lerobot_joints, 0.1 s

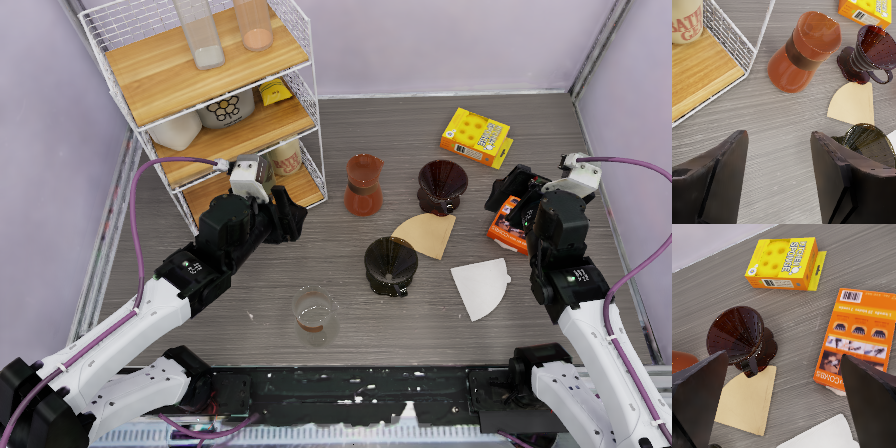R joints 8 41 32 -7 16 23, 300 -296 221, 95 -15 -27, -23 -93 -30, 86. L joints -36 54 37 -3 -11 -24, 283 119 212, 85 -39 -34, -28 -90 33, 46. Camera -179 6 958, 50 3 -87, -1 -100 -4
{"right_j1.pos": 7.5, "right_j2.pos": 41.1, "right_j3.pos": 31.9, "right_j4.pos": -6.7, "right_j5.pos": 15.9, "right_j6.pos": 22.7, "right_grip.pos": 100, "left_j1.pos": -36.0, "left_j2.pos": 54.5, "left_j3.pos": 37.2, "left_j4.pos": -2.9, "left_j5.pos": -10.9, "left_j6.pos": -24.0, "left_grip.pos": 53}

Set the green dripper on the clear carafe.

{"right_j1.pos": 7.5, "right_j2.pos": 41.1, "right_j3.pos": 31.9, "right_j4.pos": -6.7, "right_j5.pos": 15.9, "right_j6.pos": 22.7, "right_grip.pos": 100, "left_j1.pos": -38.3, "left_j2.pos": 64.2, "left_j3.pos": 45.9, "left_j4.pos": -12.0, "left_j5.pos": -4.5, "left_j6.pos": -29.2, "left_grip.pos": 48}
